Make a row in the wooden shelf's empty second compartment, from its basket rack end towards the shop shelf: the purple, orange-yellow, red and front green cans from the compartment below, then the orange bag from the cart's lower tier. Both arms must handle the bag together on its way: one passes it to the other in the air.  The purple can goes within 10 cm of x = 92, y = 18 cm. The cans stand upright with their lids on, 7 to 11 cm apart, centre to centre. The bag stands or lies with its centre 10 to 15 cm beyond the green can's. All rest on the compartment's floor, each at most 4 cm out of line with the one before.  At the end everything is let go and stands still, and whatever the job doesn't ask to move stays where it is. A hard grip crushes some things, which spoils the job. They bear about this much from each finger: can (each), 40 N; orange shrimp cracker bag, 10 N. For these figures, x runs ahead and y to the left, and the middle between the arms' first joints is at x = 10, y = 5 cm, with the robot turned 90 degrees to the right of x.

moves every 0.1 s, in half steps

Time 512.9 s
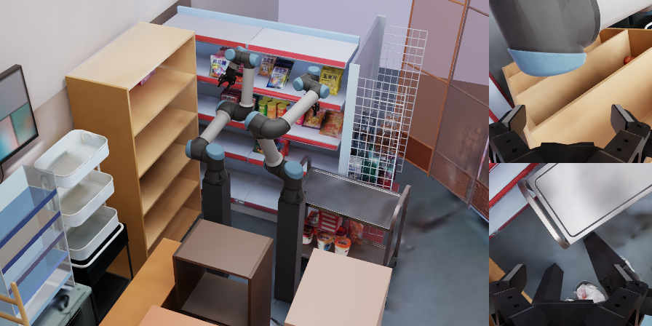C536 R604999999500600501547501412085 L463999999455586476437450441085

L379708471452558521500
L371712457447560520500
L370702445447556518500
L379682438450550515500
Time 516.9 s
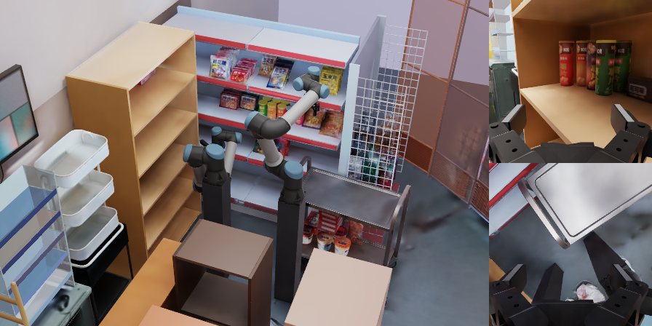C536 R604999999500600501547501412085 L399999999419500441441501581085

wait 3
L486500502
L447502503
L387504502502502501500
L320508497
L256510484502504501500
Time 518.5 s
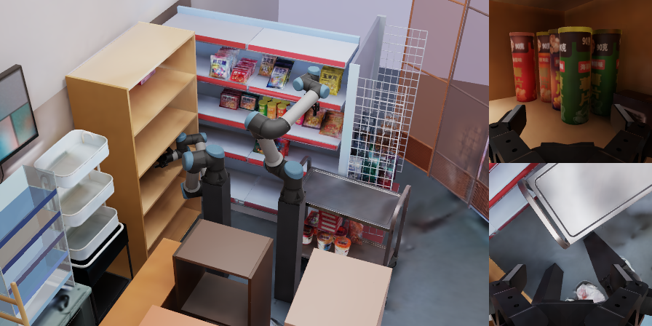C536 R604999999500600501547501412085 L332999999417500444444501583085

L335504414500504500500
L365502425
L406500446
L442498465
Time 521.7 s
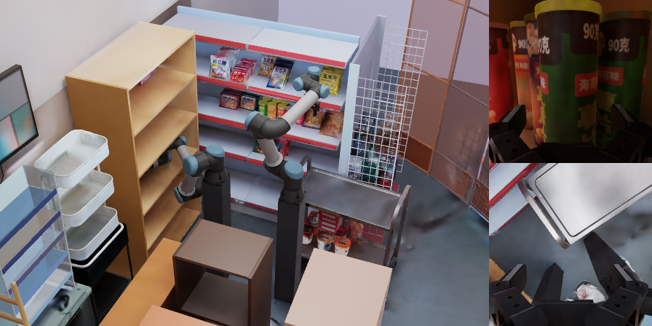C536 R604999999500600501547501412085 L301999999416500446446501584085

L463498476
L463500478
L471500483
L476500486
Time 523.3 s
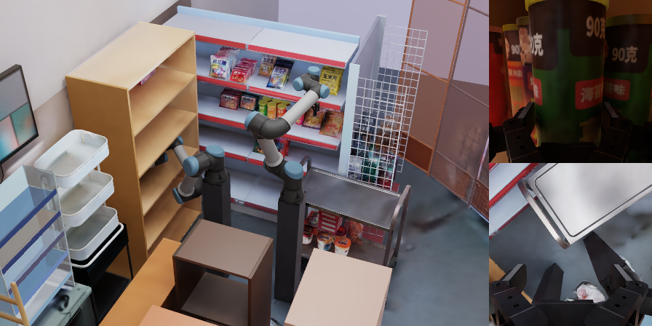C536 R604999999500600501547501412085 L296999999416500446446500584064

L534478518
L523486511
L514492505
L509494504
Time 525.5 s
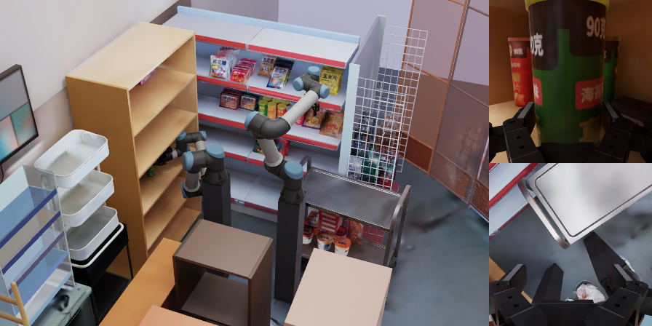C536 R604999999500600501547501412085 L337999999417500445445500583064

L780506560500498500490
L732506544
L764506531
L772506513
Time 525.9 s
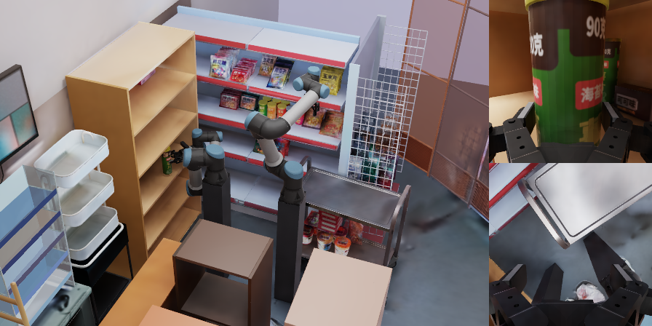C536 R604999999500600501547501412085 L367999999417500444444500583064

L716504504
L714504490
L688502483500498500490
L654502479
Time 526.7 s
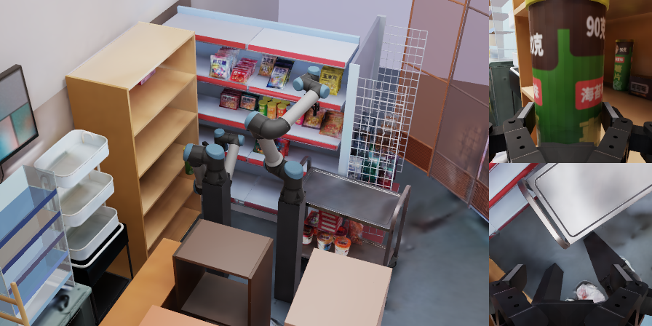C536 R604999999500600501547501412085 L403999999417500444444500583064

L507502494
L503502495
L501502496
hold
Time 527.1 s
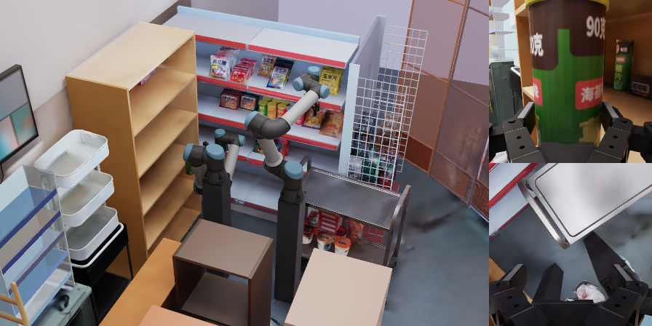C536 R604999999500600501547501412085 L404999999417500443443500583064

hold
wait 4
L493468498500502500490
L488436495500506500490
L483398490500508500490
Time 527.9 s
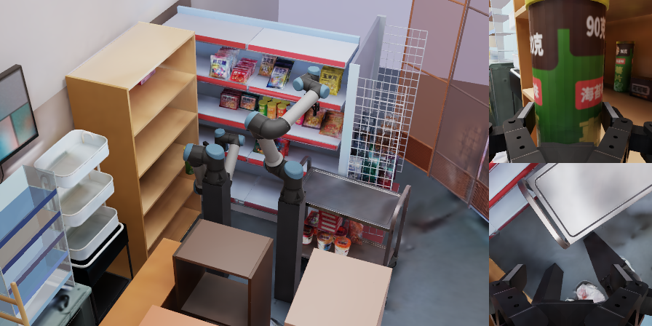C536 R604999999500600501547501412085 L403999999417500444444500583064

L478368487500510500490
L475346484500512500490
L473332482500514500490
L470324481502516500490
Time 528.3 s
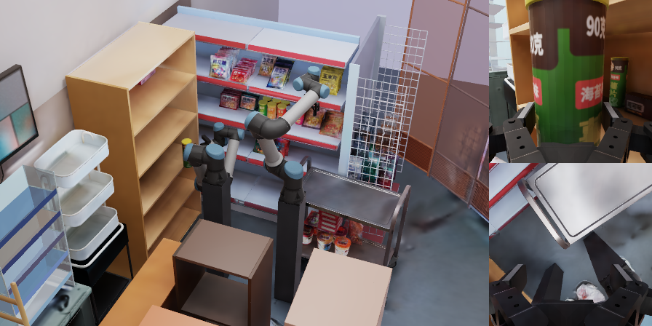C536 R604999999500600501547501412085 L400999999415500448448501585064

L470320479502516500490
L478362485502512500490
L478360485502512500490
L475358484502512500490
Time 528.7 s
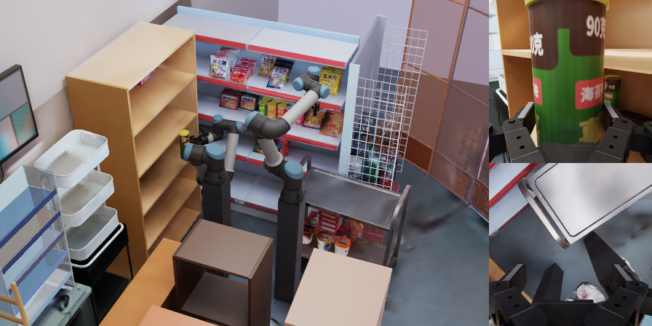C536 R604999999500600501547501412085 L397999999412500453453501588064

L473342484502514500490
L473330482500514500490
L470322481500516500490
L468320479500516500490
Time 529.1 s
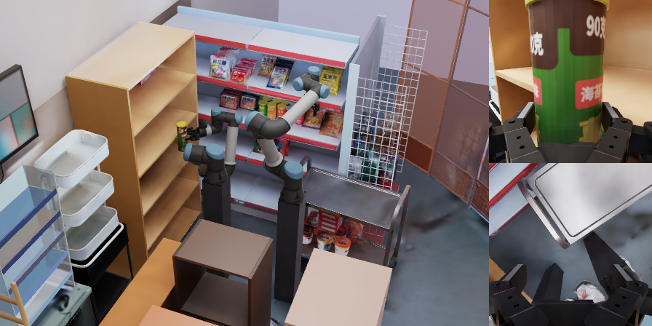C536 R604999999500600501547501412085 L394999999409500458458501591064

L475362484502512500490
L459376492502510500490
L444388500502510500490
L439414505502508500490
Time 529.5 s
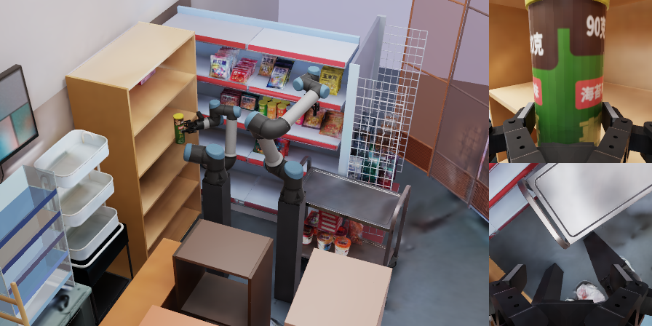C536 R604999999500600501547501412085 L390999999407500462462500593064

L440436509
L445456512
L454470512
L455480516
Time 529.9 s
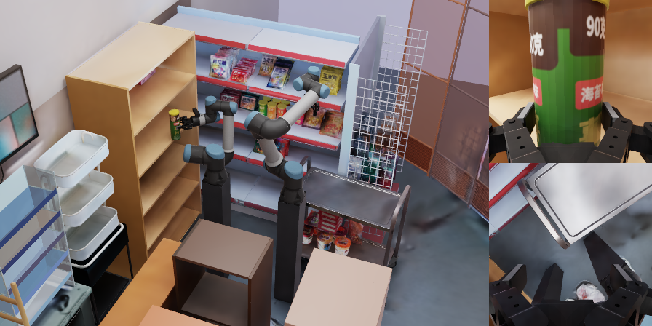C536 R604999999500600501547501412085 L383999999407500464464500593064

L455488516
L453492518
L457494517
L457496517
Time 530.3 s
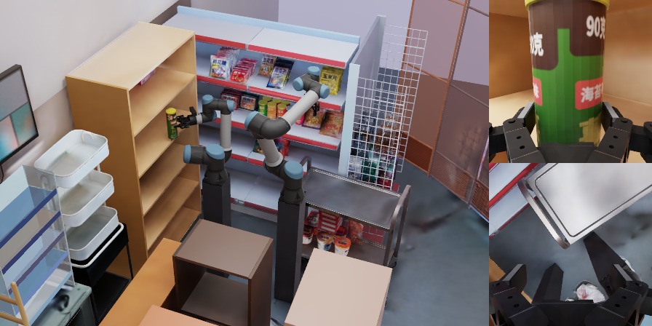C536 R604999999500600501547501412085 L378999999407500464464500593064

L457496517
L455498518
L457498517
L455498518
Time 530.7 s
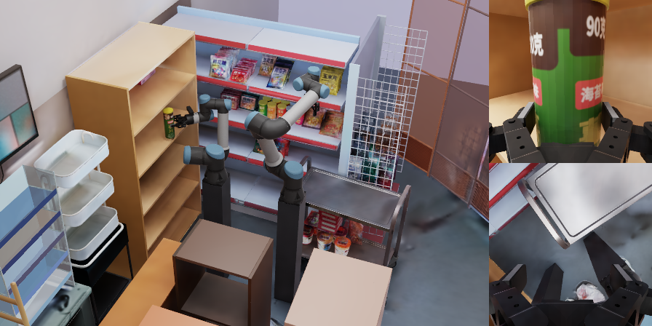C536 R604999999500600501547501412085 L373999999407500464464500593064

L455498518
L453498518
L457498517
L457498517
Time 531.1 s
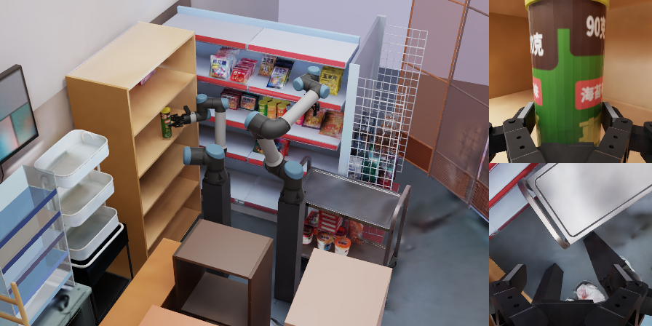C536 R604999999500600501547501412085 L367999999407500464464500593064

L455498518
L455498518
L457498517
L457504517
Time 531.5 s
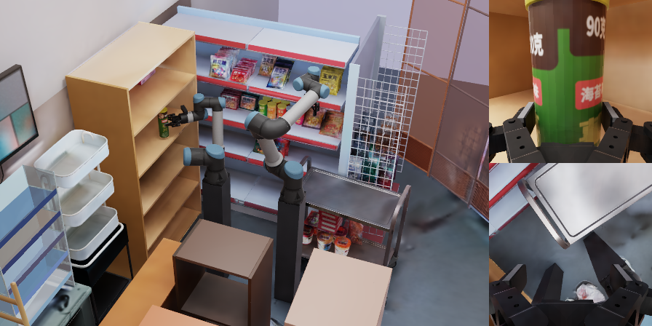C536 R604999999500600501547501412085 L362999999407500464464500593064

L459510517
L459514517
L463516516
L469518514
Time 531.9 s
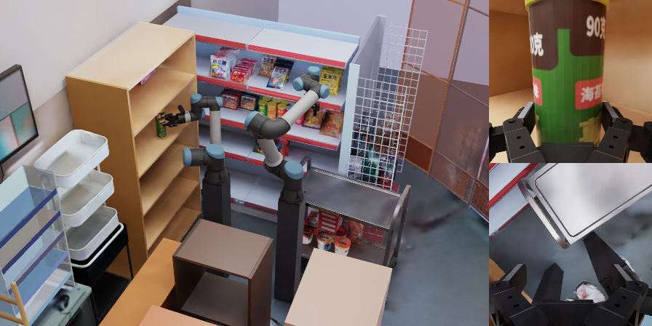C536 R604999999500600501547501412085 L358999999407500464464500593064

L474520511
L482518509
L485516506
L489512505
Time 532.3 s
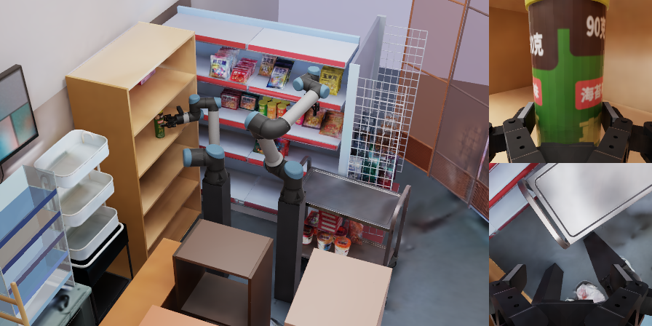C536 R604999999500600501547501412085 L355999999407500464464500593064

L493510504
L495508503498502500518
L497506503498502500518
L497504503498502500518
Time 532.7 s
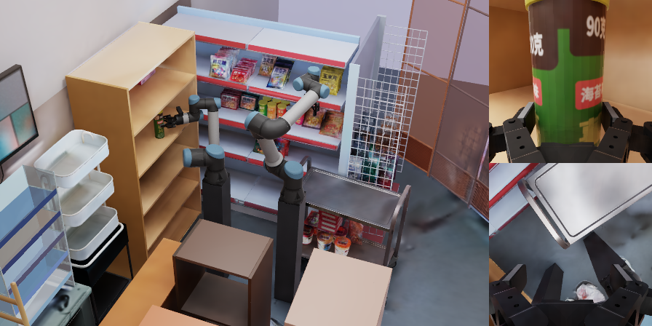C536 R604999999500600501547501412085 L355999999406500465465500594065

L497502503500500500518
L512492507500500500516
L526484512
L558462524
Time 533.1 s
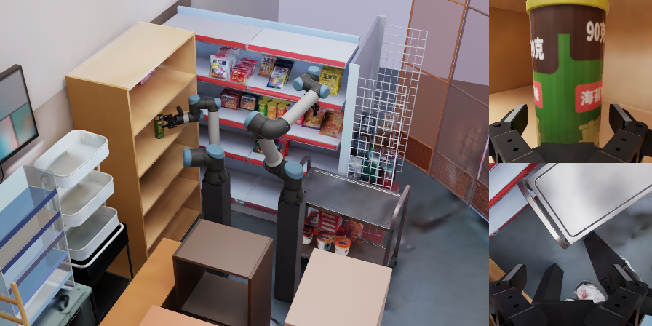C536 R604999999500600501547501412085 L356999999406500465465500594082

L588440535
L615422545
L635408552
L609424540
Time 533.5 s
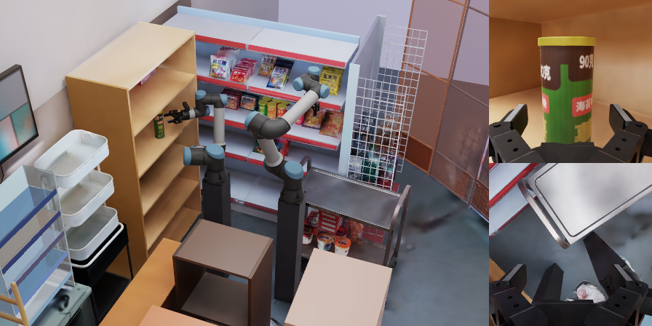C536 R604999999500600501547501412085 L368999999406500465465500594082

L579444527
L547466515
L525480508
L513488503
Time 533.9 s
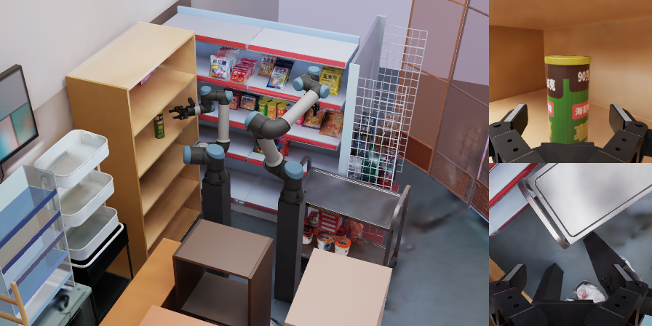C536 R604999999500600501547501412085 L375999999406500465465500594082

L507494502
hold
hold
L496502499
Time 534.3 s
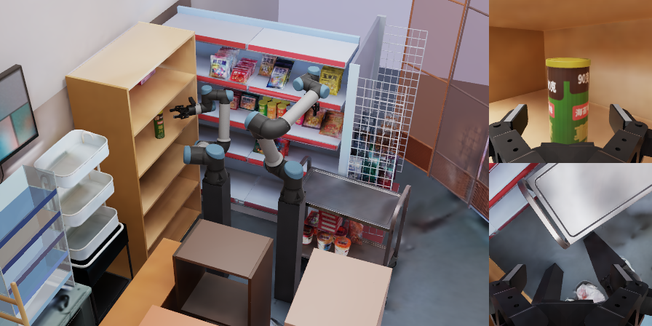C536 R604999999500600501547501412085 L376999999406500465465500594082

L496502499
L496502499
L496502499
L498502499
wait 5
L512522499
L542576493500492500500
L579648480500486500500
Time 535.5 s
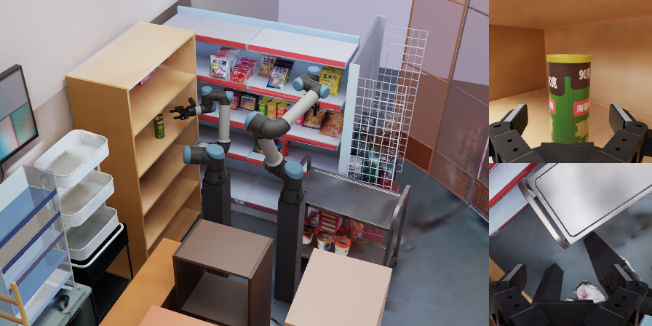C536 R604999999500600501547501412085 L377999999407500464464500593082

L618716459500478500500
L604688461500482500500
L617708441500478500500
L612700428500480500500
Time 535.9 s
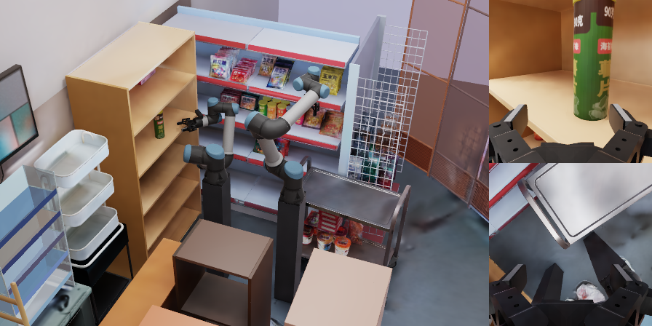C536 R604999999500600501547501412085 L390999999410500456456500590082

L597674429500482500500
L570626445500486500500
L544578464500492500500
L524540479
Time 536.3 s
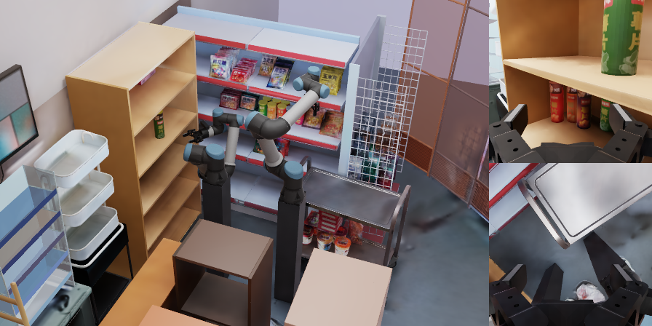C536 R604999999500600501547501412085 L399999999413500451451500587082

L512518491
L507508496
L504504499
L504502499
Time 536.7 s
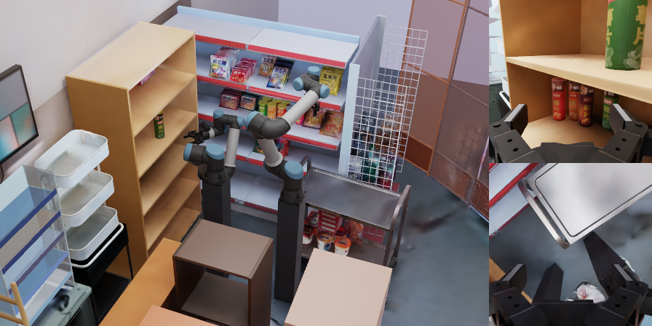C536 R604999999500600501547501412085 L400999999413500451451500587082

hold
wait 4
L481516507500498500500
L431562520500492500500
L359628530500486500500
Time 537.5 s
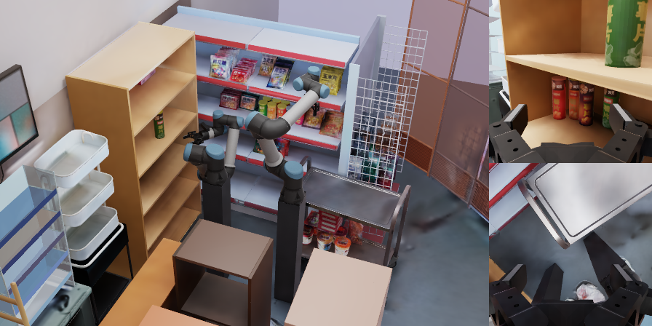C536 R604999999500600501547501412085 L398999999414500450450500586082

L283698523500480500500
L308676514500482500500
L352636503498488500500
L332658479498486500500
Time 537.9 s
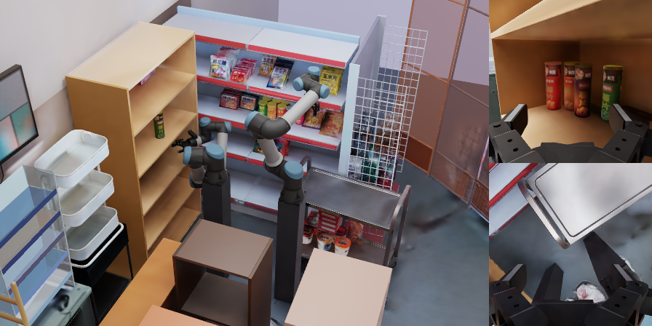C536 R604999999500600501547501412085 L376999999417500444444499583082

L318676458498486500500
L345650459498488500500
L362636455500488500500
L409590466500492500500
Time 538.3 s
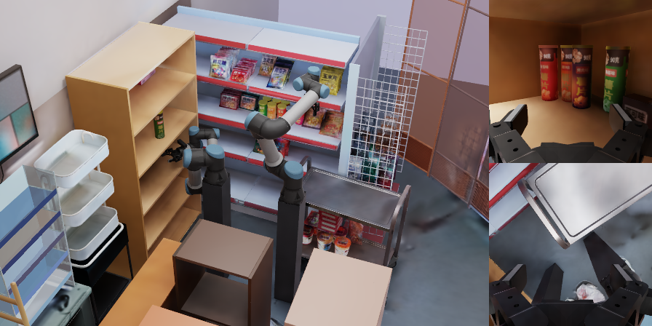C536 R604999999500600501547501412085 L358999999420500439439500580082

L445556477
L470532487
L484518494
L491510496
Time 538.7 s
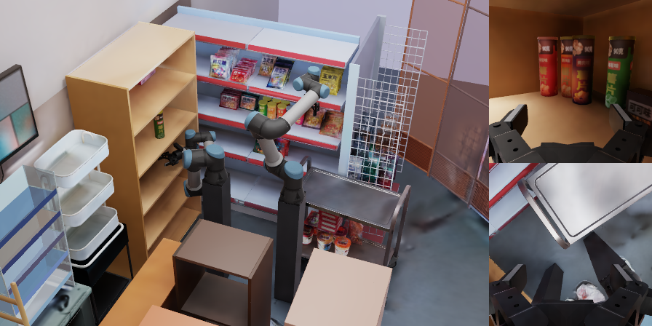C536 R604999999500600501547501412085 L353999999421500438438499579082

L495506497
L496504499
hold
hold
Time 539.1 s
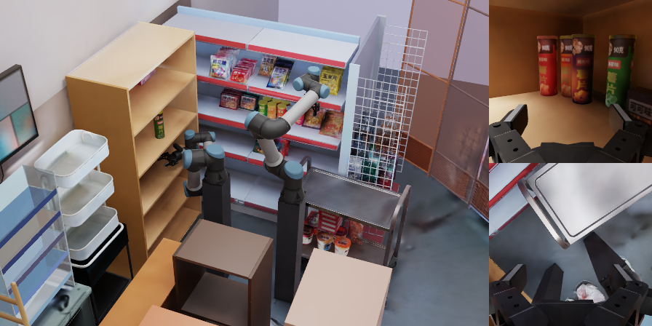C536 R604999999500600501547501412085 L352999999422500438438500578082

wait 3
L477500491
L414502471
L330506434500504500500
L252508388
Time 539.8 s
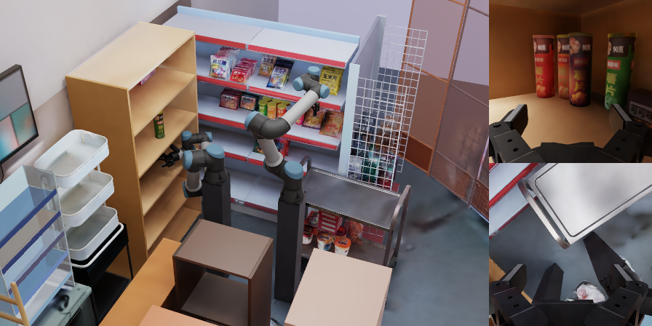C536 R604999999500600501547501412085 L343999999421500438438500579082

L284506401
L264506371
L275506357500504500500
L328504385
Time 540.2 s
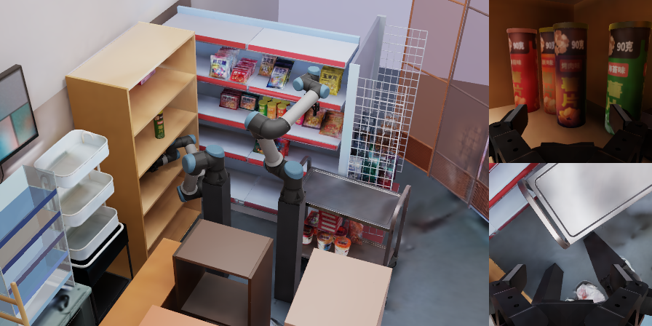C536 R604999999500600501547501412085 L315999999420500440440501580082

L361502400
L413500434
L446498460
L472496480
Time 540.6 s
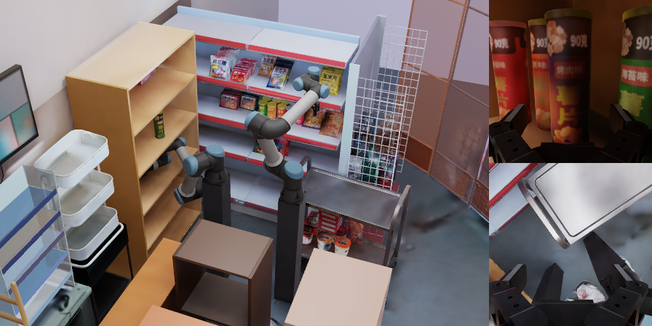C536 R604999999500600501547501412085 L302999999420500440440501580082

L485494491
L493494498
L496494501
L498494500
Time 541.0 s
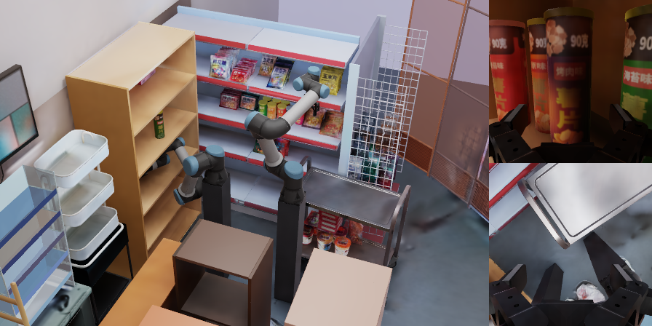C536 R604999999500600501547501412085 L301999999420500440440501580082

L499496502
hold
hold
hold
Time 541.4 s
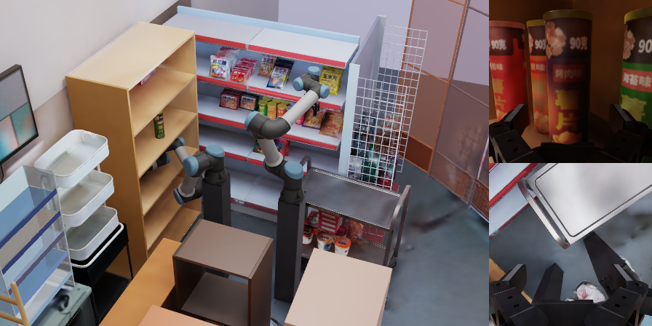C536 R604999999500600501547501412085 L301999999420500440440500580082

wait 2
L492502492500502500494
L482502486500502500494
L472502478500504500494
L474502480
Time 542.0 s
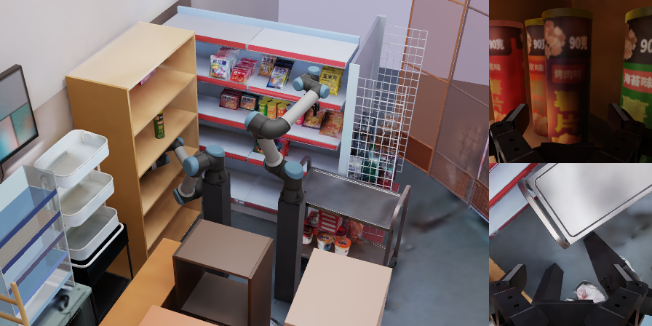C536 R604999999500600501547501412085 L299999999419500441441500581078

L469500477
L469500475500504500500
L464500472500506500500
L467500475
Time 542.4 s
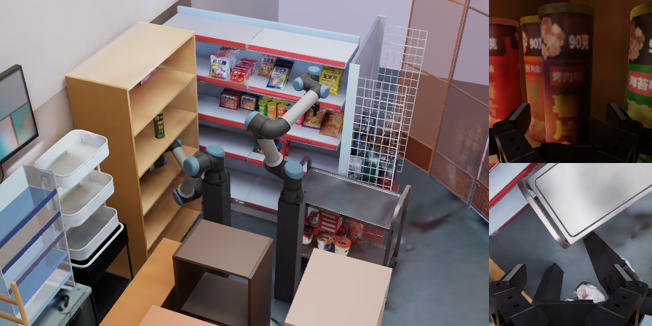C536 R604999999500600501547501412085 L295999999418500442442500582076

L466500474
L466500472500506500500
L463502470
L468502471
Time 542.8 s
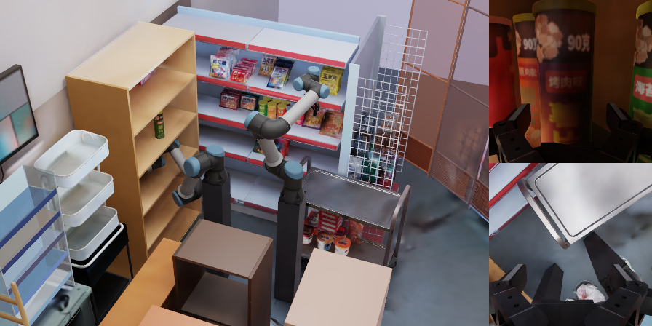C536 R604999999500600501547501412085 L291999999417500444444500583076

L468502471500506500500
L468502471
L468502473
L468502473500506500500
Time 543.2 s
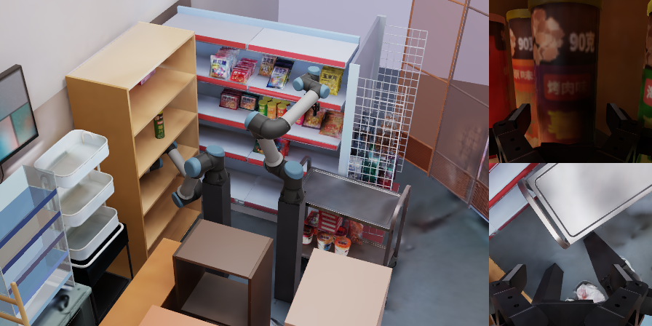C536 R604999999500600501547501412085 L287999999416500446446500584076

L476502477
L479502483
L484502486
L489502488500502500480
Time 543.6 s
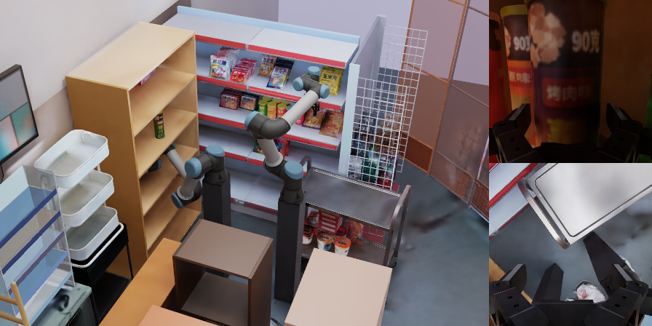C536 R604999999500600501547501412085 L284999999415500447447500585076

L492502492500500500480
L495502495500500500480
L497502497
L497502497500500500487
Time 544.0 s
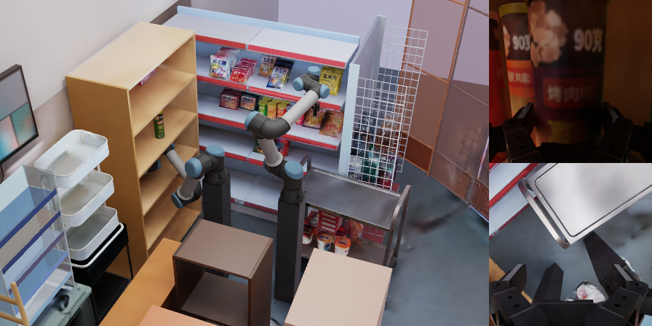C536 R604999999500600501547501412085 L284999999415500447447500585064

L497500497500500500492
L500494500500500500492
L502488501500500500492
L520474515500498500490
L538462527500496500490
L536464526
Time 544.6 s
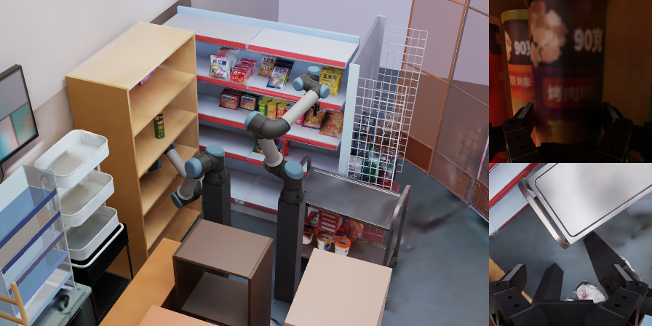C536 R604999999500600501547501412085 L285999999415500447447501585064

L530472521
L520482513
L512488507
L507492504
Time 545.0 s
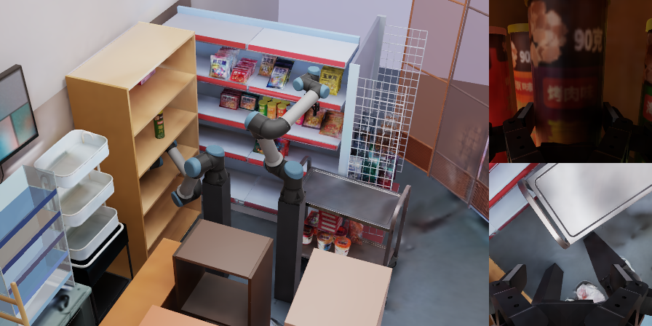C536 R604999999500600501547501412085 L288999999416500446446501584064

L505492503
L502494501
L500496502
hold
